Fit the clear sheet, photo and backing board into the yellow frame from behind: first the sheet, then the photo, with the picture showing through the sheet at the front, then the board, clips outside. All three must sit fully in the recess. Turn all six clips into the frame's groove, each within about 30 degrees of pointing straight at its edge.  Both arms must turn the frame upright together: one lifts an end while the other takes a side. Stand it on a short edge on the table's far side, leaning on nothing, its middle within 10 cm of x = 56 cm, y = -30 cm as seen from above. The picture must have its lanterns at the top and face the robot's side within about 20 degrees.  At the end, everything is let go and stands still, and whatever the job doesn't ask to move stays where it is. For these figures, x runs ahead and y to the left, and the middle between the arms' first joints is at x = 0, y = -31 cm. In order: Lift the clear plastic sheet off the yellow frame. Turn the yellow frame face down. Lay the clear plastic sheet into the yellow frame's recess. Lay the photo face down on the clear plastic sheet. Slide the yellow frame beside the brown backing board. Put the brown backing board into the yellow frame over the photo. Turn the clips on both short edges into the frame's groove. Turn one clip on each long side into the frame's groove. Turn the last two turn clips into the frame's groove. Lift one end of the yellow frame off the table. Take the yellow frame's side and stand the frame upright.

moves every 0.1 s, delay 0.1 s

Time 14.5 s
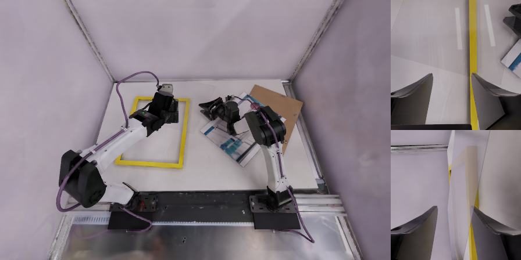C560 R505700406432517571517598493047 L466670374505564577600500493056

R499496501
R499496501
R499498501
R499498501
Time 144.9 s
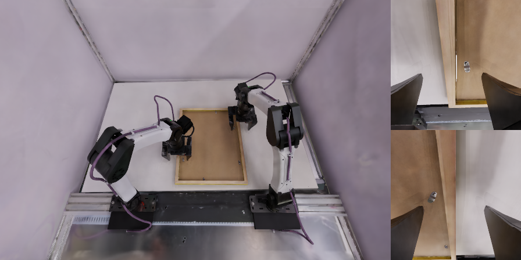C560 R557710377500600506600500499086 L474709335501600507600499500085

R497510503 L496513497
R497507504 L496511497
R497505504 L496509497
R498504503 L496508496
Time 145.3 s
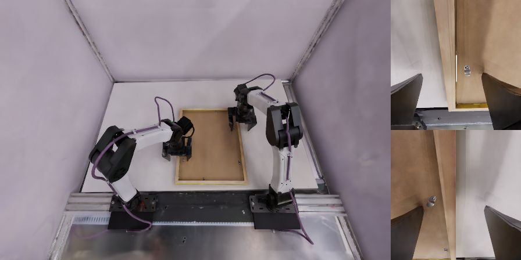C560 R557712377500600506600500499086 L474710335501600507600499500085

R498504503 L495508496
R498503503 L495508496
R498503502 L496507496
R498503501 L498504499
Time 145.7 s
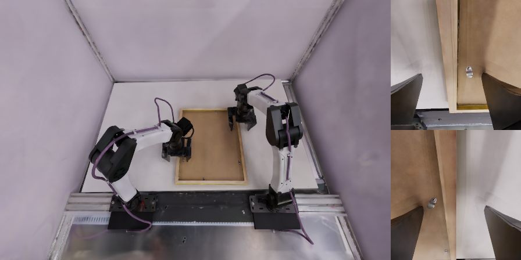C560 R557712378500600506600500499086 L474712334500600507600500500085

R498502501 L499503500
R498502501 L499502500
R498502501 L499502500
R498502501 L499502500
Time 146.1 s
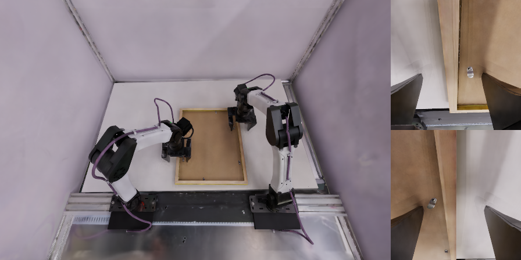C560 R557712378500600506600500499086 L473712334501600506600499500085

R498502501 L499502500
R499502501 L499502500
R499502501 L499502500
R499497501 L499502500
R499491501 L499502500
R499491502 L499502500
R499490503 L499502500
R499492503 L499502500
R500493502 L499502500
R500495502 L499502500
R500497502 L499502500
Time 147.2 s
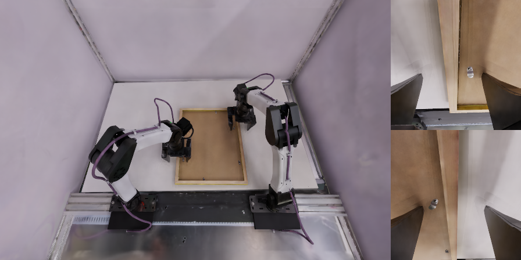C560 R556712378500600506600500499086 L473712334501600506600499500085

R500499502 L499502500
R500501502 L499502500
R500501502 L499502500
R500502502 L499502500
R500502502 L499502500
R500502502 L499502500
R500502502 L499502500
R500502502 L499502500
R500502502 L499502500
R500502502 L499502500
R500502502 L499502500
R500502502 L499502500
R500502502500500500460 L499502500501500500460
R500502502500500500460 L499502500501500500460
R502501501500500499460 L497501499500500501460
R509501501500500497467 L493501497499500504467
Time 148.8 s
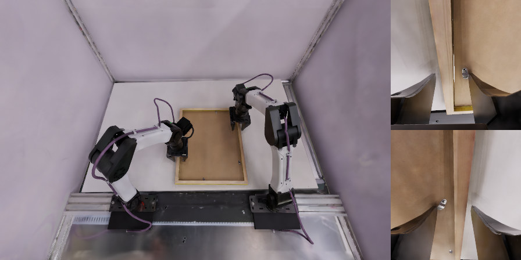C560 R553712378497600507600503500046 L475712335504600507600496500045

R510501501499500496472 L491501497500500504471
R510501502499500496483 L491501497499500505483
R500500500500500500500 L500500500500500500500
R500500500 L500500500500500500504
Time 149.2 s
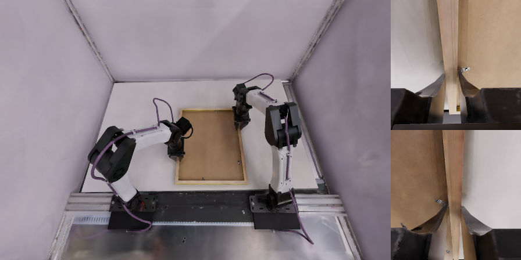C560 R555712379499600507600501499018 L474712335502600508600498500017

L500499500
hold
hold
hold
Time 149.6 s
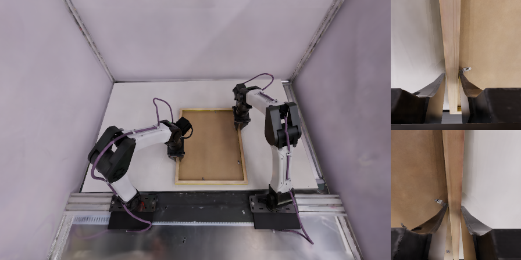C560 R555712379499600507600501499018 L473712335501600508600499500020

R500499501
R500499501
R500499503
R500498504 L502499500
R500498504
R500498505
R500498505
R500498505
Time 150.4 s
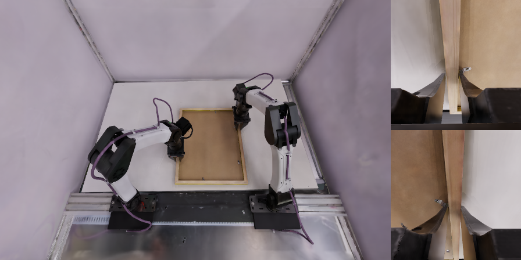C560 R555712379499600506600501499018 L473712335501600508600499500020

R500498505
R500498505
R500498505
R500498505
R500498505
R500498505 L502499500
R500495505501500500540 L502495500500500499540
R500491505501500500540 L502492500500500499540
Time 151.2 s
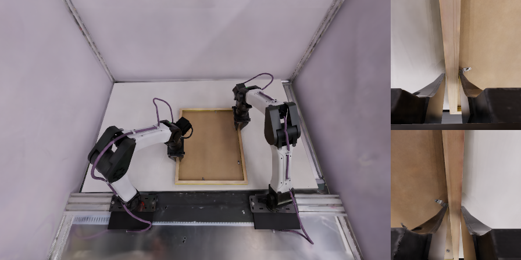C560 R555712379500600506600500499023 L473712335501600508600499500026

R500482504501500501540 L504483500500500498540
R499474502501500501531 L505474500500500498527
R499470501501500501526 L506471501500500498523
R499468500501500501514 L508467504502500496511
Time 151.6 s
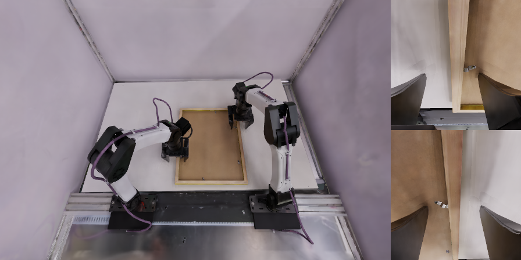C560 R555711380500600507600500499079 L471711334498600506600501500080

R500470475 L509467526503500496500
R501470452 L509467546503500496500
R500471431 L508472564502501496500
R498468430503500502500 L506482569501502498500
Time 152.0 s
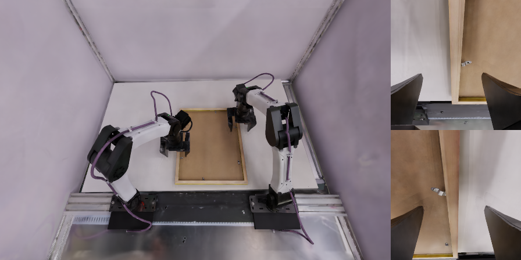C560 R556710371502600502600498499086 L472704342500600508600500502085

R496472437507500503500 L503490564499503499500
R497481440507500503500 L503491560498504499500
R498490441505501502500 L504492559499504498500
R498495443504501502500 L504494557499504498500
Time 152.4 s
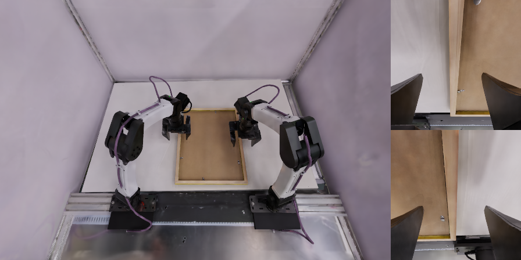C560 R556705348502600501600498501086 L473704364499600508600501503085

R498497457505501502500 L504498546499504498500
R499500467505502502500 L505500536498504498500
R499499480505502502500 L505499523498503498500
R499499485504502502500 L505496517499503497500
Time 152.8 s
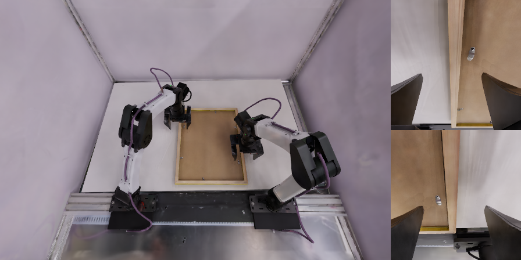C560 R555707332502600502600498501086 L473707380498600508600502502085

R499496491504501501500 L505492509500502497500
R500494493504501501500 L506489506500502497500
R500492497504501501500 L507488505501501496500
R501492498504501501500 L507488505501501496500
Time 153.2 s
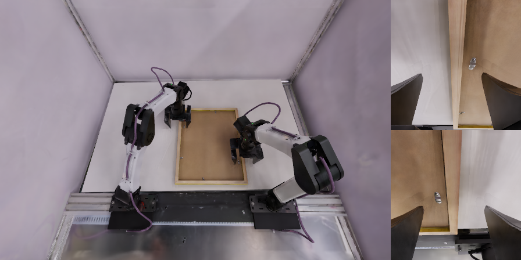C560 R555709329501600502600499500086 L472709382498600506600502501085

R502492499503501501500 L507489504501501496500
R502492499503500501500 L507489504501501496500
R502491499503500501500 L507490504501501496500
R502491499503500501500 L505494502500501497500
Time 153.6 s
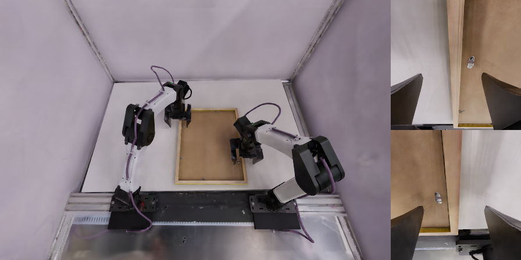C560 R555709329501600503600499500086 L473707383498600507600502500085

R502492499 L503497500
R502495498
R503499497
R502501497
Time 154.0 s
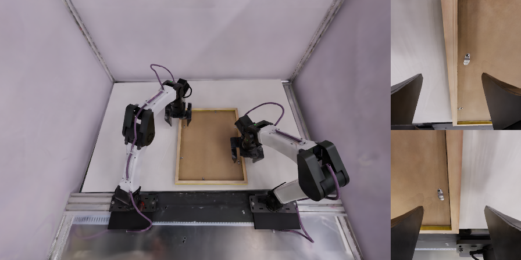C560 R554707330499600508600501500086 L474705383500600507600500499085

R502501498
R502501498
R502501498
R501501499
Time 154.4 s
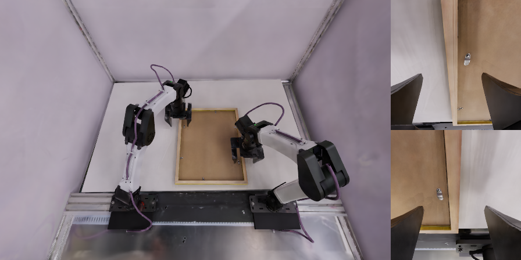C560 R555707329499600507600501500086 L474706383500600506600500499085

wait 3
R500505500 L501505501
R499509501 L502509502
R499511501 L502510502
R499511502 L502512502
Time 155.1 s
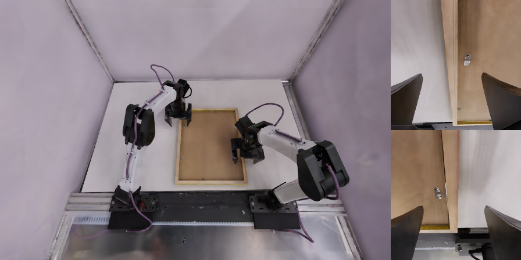C560 R555708328500600505600500500086 L474707383500600506600500499085

R498510504 L502511502
R497509506 L502511501
R497510507 L501512500
R497510506 L501514498
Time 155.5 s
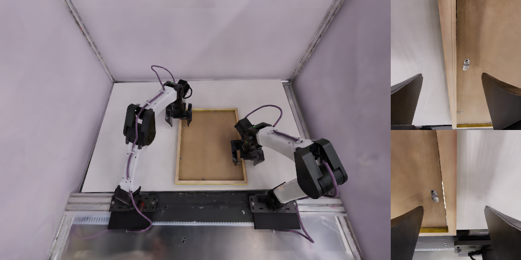C560 R556710327501600504600499500086 L474708384501600507600499499085

R497510506 L500516497
R497508506 L500514497
R497506506 L500512497
R497504506 L500510497
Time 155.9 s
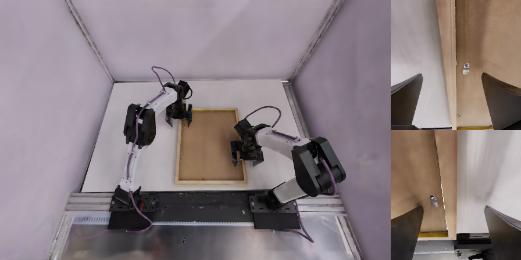C560 R556712327501600504600499500086 L474710384501600507600499499085

R497504506 L500509497
R498504506 L500508496
R498504506 L500507496
R497504506 L500504498
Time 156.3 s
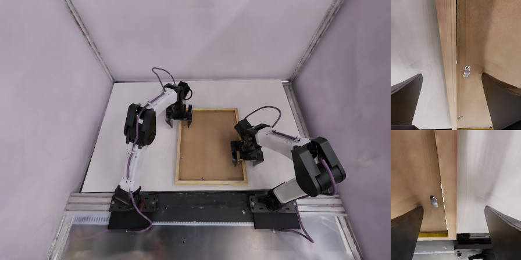C560 R556712327501600504600499500086 L474711384501600507600500499085

R497504506
R497503505
R498503506
R497503505
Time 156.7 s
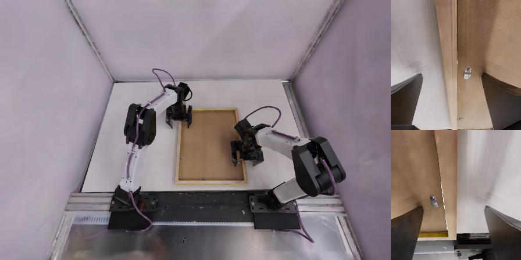C560 R556712327501600504600499500086 L474712384501600507600499499085

R497503506 L500501499
R497504506 L500502499
R498503506 L500502499
R498503506 L500502499
R497503506 L500502499
R497503505 L500502499
R497503505 L500502499
R498503506 L500502499
R498503506
R498503506
R497503505
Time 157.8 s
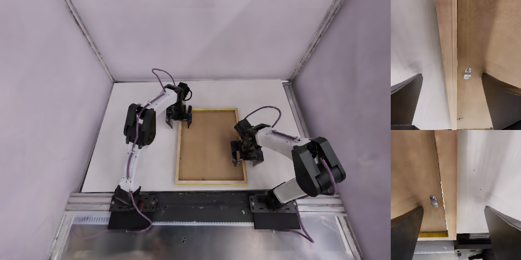C560 R556712328501600504600499500086 L474712384501600507600499499085

R497498505
R497492505
R498492508
R498492511
R497493511
R497494510
R497496509
R497499509
R497501509
R497502509
R497503509
R497503509
R497503509
R497503509
R497503509
R497503509
R497503509
R497503509
R497503509
R497503509
R497502509502500501460 L499501500500499500460
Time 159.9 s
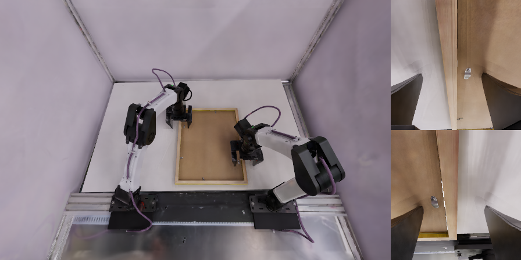C560 R556712328501600504600499500086 L474712384501600507600499499085

R497501509502500501460 L499501500500499500460
R500500508502500499460 L498501499500499501460
R505500505501500497467 L496501499500500503467
R506500505501500496472 L494501499500500504472
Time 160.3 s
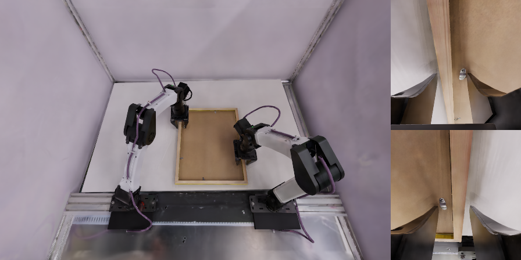C560 R553712329496600505600504500038 L476712384505600506600495500038

R508499505501500495485 L492501500500500505483
R503500506501500497495 L495501500500499503491
R502500507 L498502501
R501499507 L499502501
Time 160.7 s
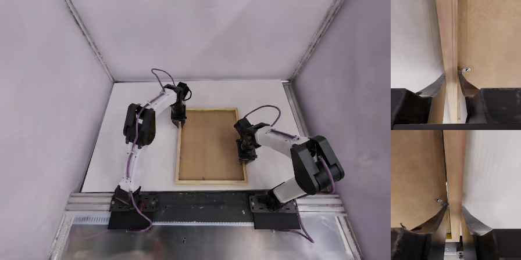C560 R554712329499600505600501500018 L474712384502600507600498500017

R501500506 L499502501
R501499506 L499502501
R501499506 L499501501
R501500506 L499502501
R501499506 L499501501
R501500506 L499501501
R501500506 L499501501
R501496506502500499527 L499501501
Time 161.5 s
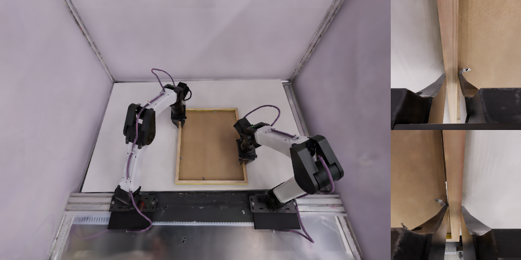C560 R555712329499600504600501500018 L474712384502600507600498500016

R501492506502500499527 L499501501
R499484506502500500521 L499501501
R496476506
R496472506
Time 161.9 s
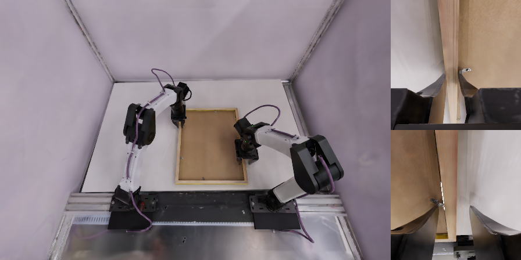C560 R556711330502600505600498500044 L474712384502600507600498500016

R496470505
R496473501501487502500
R495475499500474502500
R494477499500463502500
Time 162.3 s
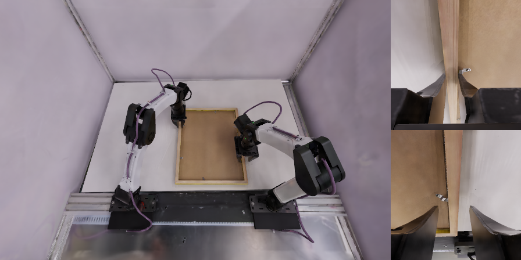C560 R555707332502600507600498504044 L474712384502600507600498500016

R492478499500457502500
R491481499500453502500
R490483499500452502500
R490485499500451503500
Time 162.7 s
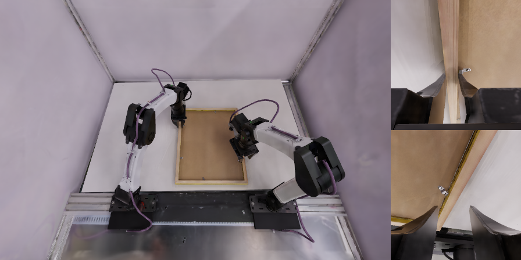C560 R554705332500600507592497540044 L474712384502600507600498500016

R490486500499451503500
R490487500499451504500
R489488500499451504500
R488490500499451504500
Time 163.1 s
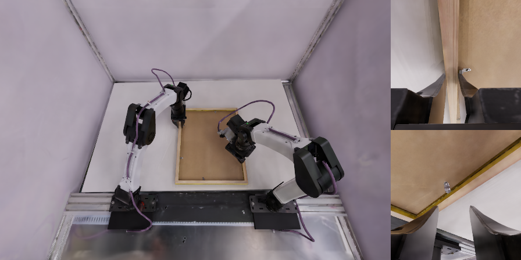C560 R553704332498600505566498575044 L474712384502600507600498500016

R487491499499451504500
R487496499499456503500
R488501498499461503500
R490503497498469503500
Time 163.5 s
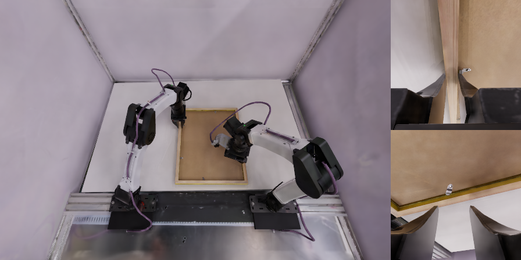C560 R551704333496600504528498596044 L474712384502600507600498500016

R491506496497475503500
R492505495497482503500
R492504495497487503500
R493501495497491503500
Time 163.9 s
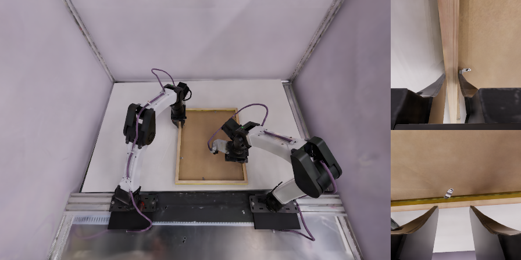C560 R550706333496600502507498600044 L474712384502600507600498500016

R493500495497494503500
R494499494497496503500
R494499493497497503500
R495499494497497503500
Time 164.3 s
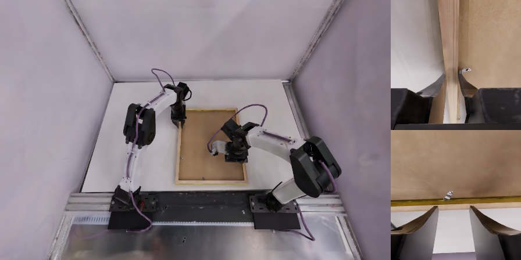C560 R549707333495600502502498600044 L474712384502600507600498500016

R497499495498498502500
R499499497
R500498499
hold
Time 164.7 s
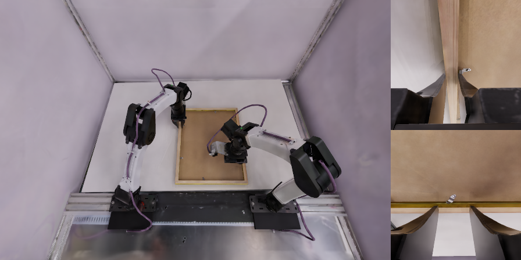C560 R548707332492600500500500600044 L474712384502600507600498500016

hold
R501498499
hold
hold
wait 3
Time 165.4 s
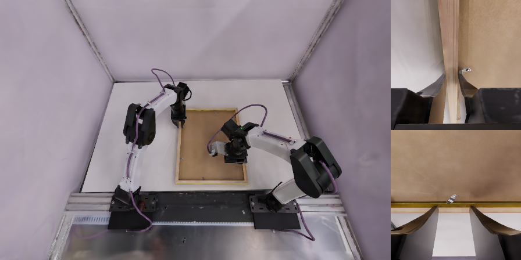C560 R548706332492600500500500600044 L474712384502600507600498500016

hold
hold
hold
R500505500500501500482
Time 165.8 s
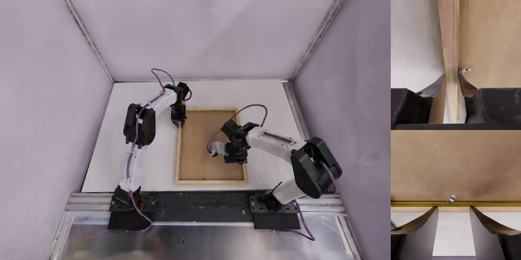C560 R548706332492600500500500600044 L474712384502600507600498500016

R500509499500501500482
R499511498500501500487
R498511500
R496510503
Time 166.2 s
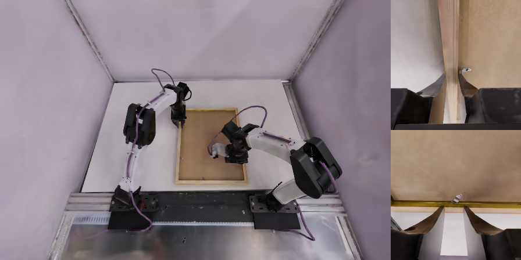C560 R549708330493600498499502600027 L474712384502600507600498500016

R496510505
R497511505
R497512504
R497513504
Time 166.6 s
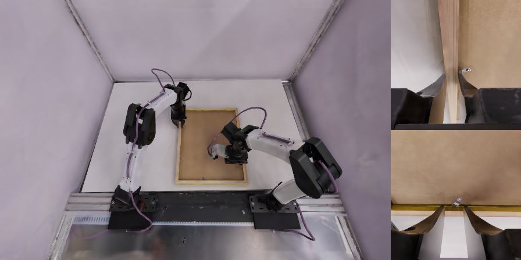C560 R549709330493600499499501600027 L474712384502600507600498500016

R497512504
R497510504
R498508504
R498507503
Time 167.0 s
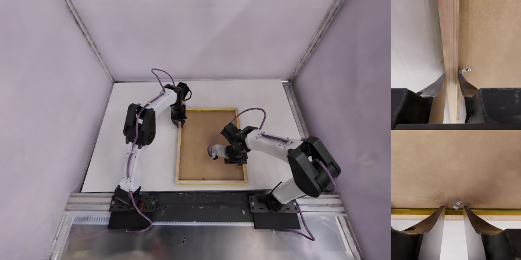C560 R548710330492600499499501600027 L474712384502600507600498500016

R498507503
R499506502
R499504502
R499502501
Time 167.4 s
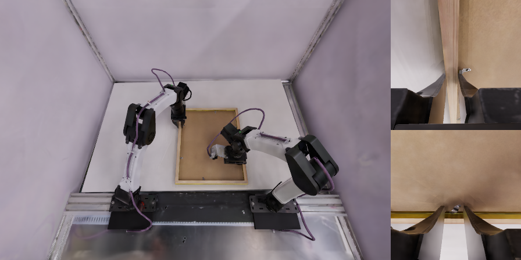C560 R548712331493600499500501600027 L474712384502600507600498500016

R499502501
R499501501500500500474
R500501501500500500474
R500501500500500500484
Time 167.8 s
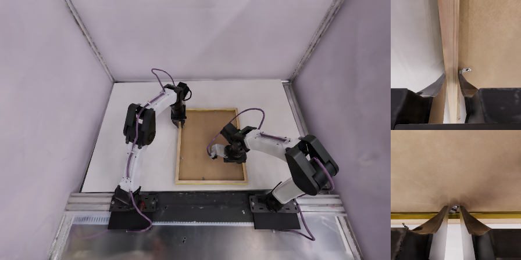C560 R548712332492600501500499600012 L474712384502600507600498500016

R500501497498500500494
R501502497498500500494
R501502496498500500494
R501502497
R501502496
R501502496
R501502496
R501502496
R501502496
R501502496
R501502496
R501502496
R501502496
R501498496498500500538 L499498501500501500540
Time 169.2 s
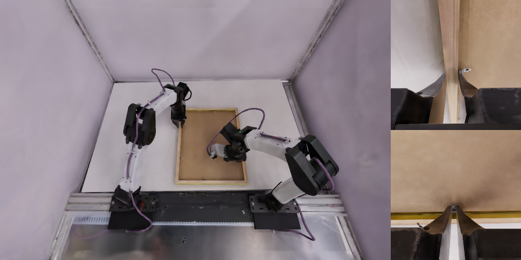C560 R548712332492600501500499600007 L474712384501600507600499501016

R501495496498500500538 L499494501500501500540
R501486496498500500532 L502486501500501499535
R500500500500500500500 L500500500500500500508
R500500500 L500500500500500500505
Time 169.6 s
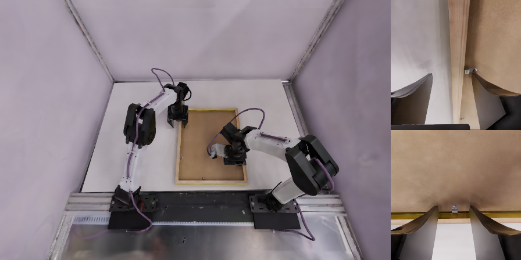C560 R548712332493600501500499600044 L472712384498600506600502500059

R498500502
hold
hold
R500496500 L501496500
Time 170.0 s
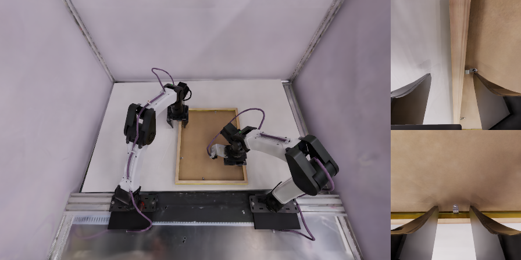C560 R548712332493600500500500600044 L472712384497600506600503500061

R500492500 L501493500
R500483500 L501484500
R499474501 L500475499
R499471502 L501472500
R497469504 L503469501
R480466492501500512500 L499464496510510498500
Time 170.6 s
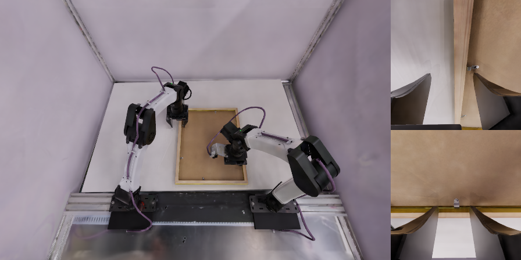C560 R548709331493600500501500600044 L471710384496600506600504501061

R463463481500500522500 L494459490518520499500
R446460471500499532500 L490451485526529500500
R437460467499500537500 L495436495535535497500
R434472463497500538500 L497432505540538497500
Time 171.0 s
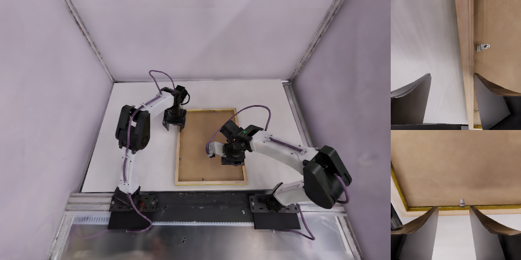C560 R539700327475597502499498600044 L466706375493599513599509486061

R432484463496500538500 L497438509540538497500
R428494465496501538500 L498447509539539498500
R424496469498502540500 L500451507538539499500
R420495474500502542500 L503455507539540499500
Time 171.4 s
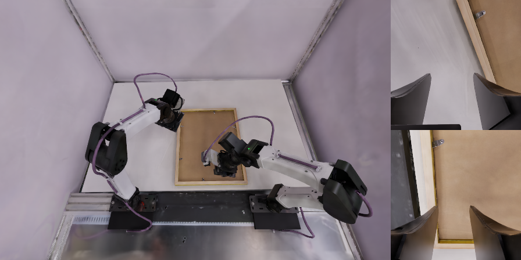C560 R523699313448585498498502600044 L461693371503591542589517458061

R417491477501503543500 L507455507540541498500
R430488489502503537500 L512460507540542498500
R443488499502503531500 L515463507540542497500
R459486508503504524500 L519469507540542497500
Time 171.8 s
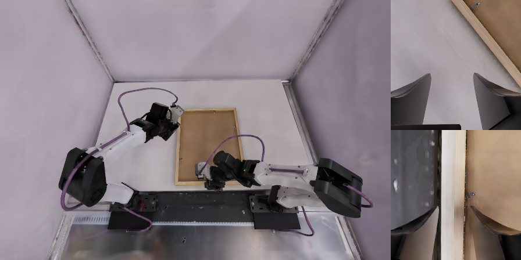C560 R507706303427569495497504600044 L458689366518576562570534437061

R468486508504503519500 L520473507541542497500
R476483507504502515500 L523475506542543497500
R481482506504501512500 L526474505543544497500
R486484507504501509500 L528471504545545496500
